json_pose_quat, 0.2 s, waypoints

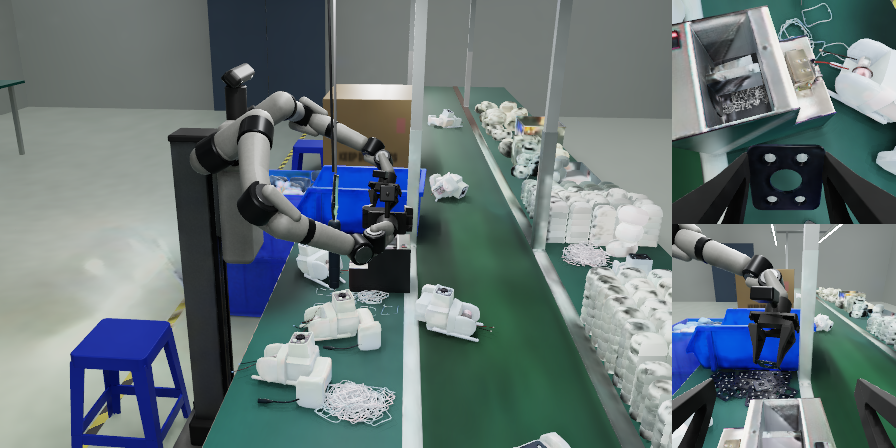R 415 -48 295, 1 99 13, 100 -1 0, 89. L 384 192 202, -18 -67 -72, -97 25 0, 44. Camera 440 -1755 870, -9 93 -34, 99 10 0
{"right": {"position": [0.415, -0.048, 0.295], "rotation": [0.530, -0.468, -0.465, -0.534], "gripper": 0.089}, "left": {"position": [0.384, 0.192, 0.202], "rotation": [0.296, 0.568, -0.734, 0.226], "gripper": 0.044}}

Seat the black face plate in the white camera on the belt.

{"left": {"position": [0.390, 0.163, 0.222], "rotation": [0.341, 0.555, -0.702, 0.288], "gripper": 0.039}}
